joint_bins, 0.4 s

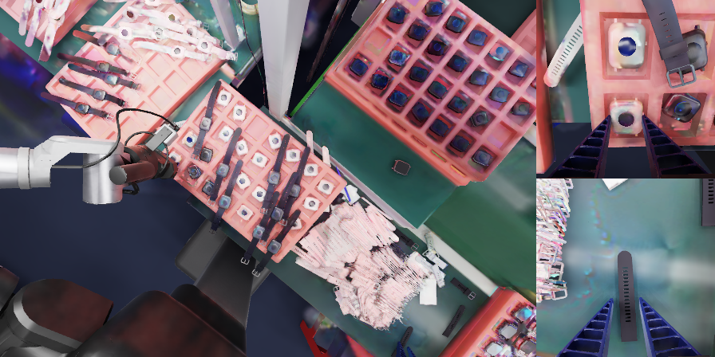R joints 21 -61 -16 -72 -89 55 -141, 192 -610 19, 37 6 -93, 16 -99 0, 35. L joints -4 98 -44 -131 48 45 29, 204 369 55, 19 0 -98, 3 -100 0, 39. Camera 369 115 801, -3 -2 -100, 63 -78 -1

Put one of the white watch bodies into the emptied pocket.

126 129 129 130 128 128 124 15 127 125 128 130 129 130 128 133
